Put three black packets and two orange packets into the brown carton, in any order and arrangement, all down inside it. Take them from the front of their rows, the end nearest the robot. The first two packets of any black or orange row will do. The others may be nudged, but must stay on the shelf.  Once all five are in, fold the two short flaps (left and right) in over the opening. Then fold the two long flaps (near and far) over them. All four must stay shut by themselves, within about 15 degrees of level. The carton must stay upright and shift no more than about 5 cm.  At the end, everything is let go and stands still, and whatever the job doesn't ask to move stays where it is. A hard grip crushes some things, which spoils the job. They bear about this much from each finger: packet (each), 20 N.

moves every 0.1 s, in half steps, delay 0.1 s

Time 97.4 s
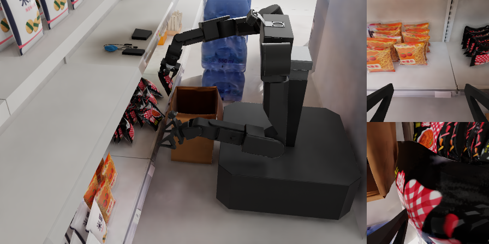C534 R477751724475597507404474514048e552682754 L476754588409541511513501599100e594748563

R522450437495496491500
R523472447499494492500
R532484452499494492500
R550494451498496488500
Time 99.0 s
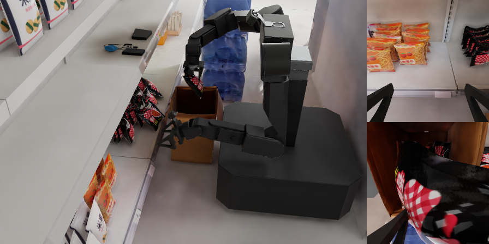C534 R515742694504600499401504515048e554675757 L476754588409541511513501599100e594748563

R564512466498496486500e485482494
R548532480501494492500
R530554482499496496500
R527550489501498492500
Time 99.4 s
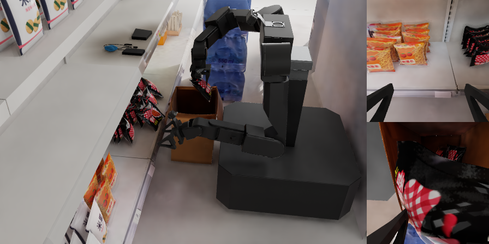C534 R524745689509600498401509514048e552674756 L476754588409541511513501599100e594748563

R525564491501498490500e478514483
R503574496e473516479
R499576506506500497500
R496576502
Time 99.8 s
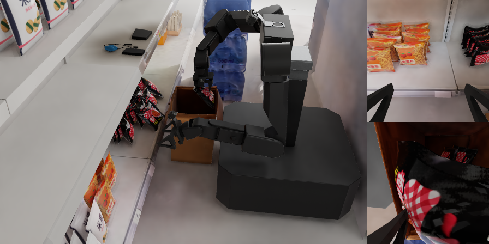C534 R527756687511599497401512512048e550677754 L476754588409541511513501599100e594748563

R508588501
R512588500503500494500
R510586503503500494500
R506588501503500496506
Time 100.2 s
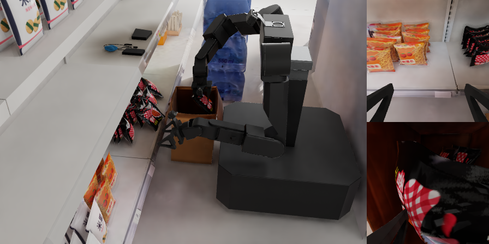C534 R526770687511599497401511513048e548684750 L476754588409541511513501599100e594748563

R508586503505500495500
R512588502503500496500
R510588503
R513584504503502494500
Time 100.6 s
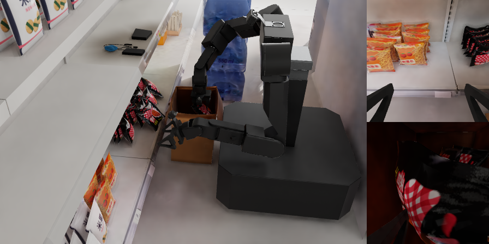C534 R525784687510599497401510513047e546691746 L476754588409541511513501599100e594748563

R515586504505500493500
R510586503506500497500e500554466
R512582502e502554467
R516558500
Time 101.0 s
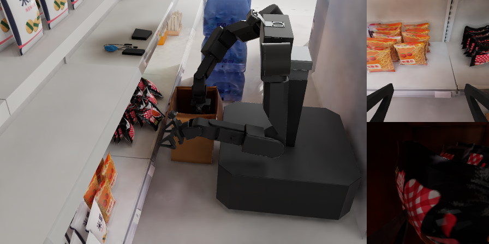C534 R527798687511599498401511513047e545698742 L476754588409541511513501599100e594748563

R504544501
R498542500
R504544499
R514542498
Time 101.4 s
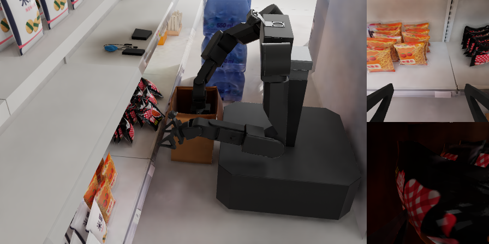C534 R525804687510599498402511514047e545702739 L476754588409541511513501599100e594748563

R514536498
R512534500
R514532500
R516532500
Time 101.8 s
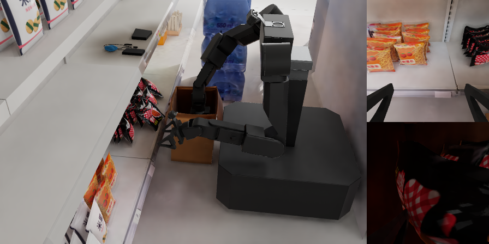C534 R525807688510599498402510514047e545704737 L476754588409541511513501599100e594748563

R518532500
R518530498
R516524498
R516518498
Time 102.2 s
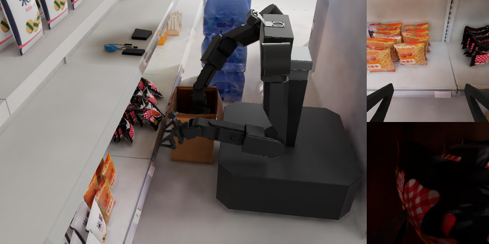C534 R525810688511599498402511514047e545705735 L476754588409541511513501599100e594748563

R514516498
R514516500
R514516500
R514516498
R512512498
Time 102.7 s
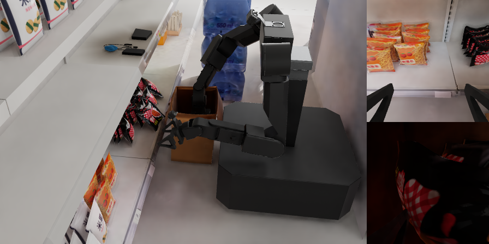C534 R526811687511599498402511514047e545706735 L476754588409541511513501599100e594748563

R506506499
hold
hold
R502506498
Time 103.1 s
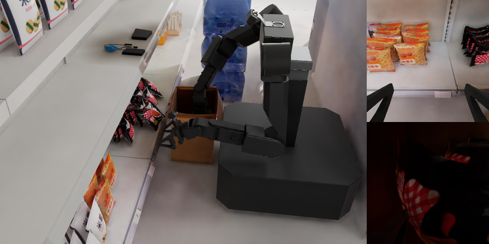C534 R527812688512599499402512514047e545707734 L476754588409541511513501599100e594748563

R500512498
R502514500
R502514502
R502514504
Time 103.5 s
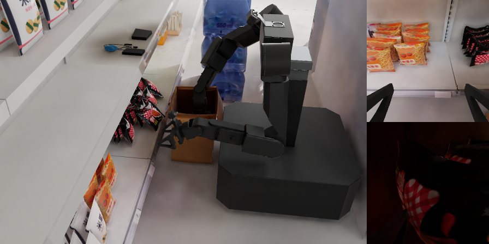C534 R527814687512599499402512513046e544708733 L476754588409541511513501599100e594748563

R502514502
R502514502
R500514502
R500512502
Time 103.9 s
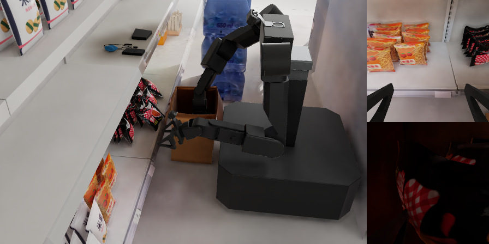C534 R527817687512599499402512513046e544709731 L476754588409541511513501599100e594748563

R500514502
R500514500
R502514502
R500514502
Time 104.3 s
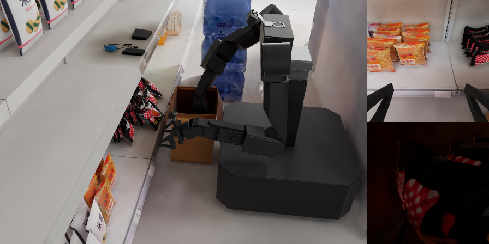C534 R527819687512599499402512513046e544711730 L476754588409541511513501599100e594748563

R500514502
R500512502
R500512502
R500514502
